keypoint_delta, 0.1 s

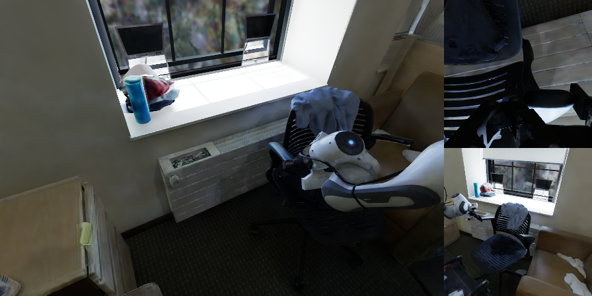R 302 634 611, -9 83 55, -99 0 -16, 54. Camera 583, 1 66 75, 100 -2 0

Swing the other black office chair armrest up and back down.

R502483491459492505538493518
